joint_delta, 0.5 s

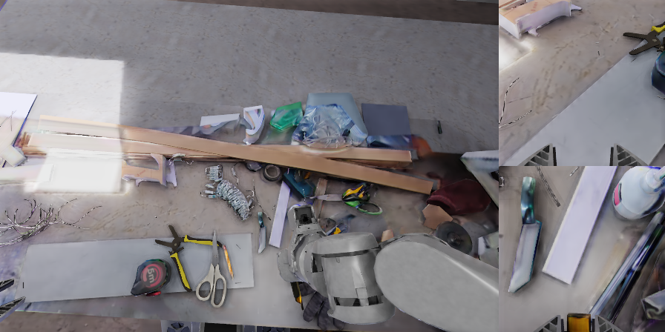R joints 38 -43 -141 -109 164 -34 -46, 452 -175 87, 8 1 -100, 13 -99 0, 19. L joints 154 62 -69 -115 -42 32 -58, 380 410 154, 48 -47 -74, -70 -72 0, 38. Camera 436 -53 706, 38 -4 -92, -1 -100 4

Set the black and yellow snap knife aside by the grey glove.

R437585527516533525496481 L500500500500500500500499
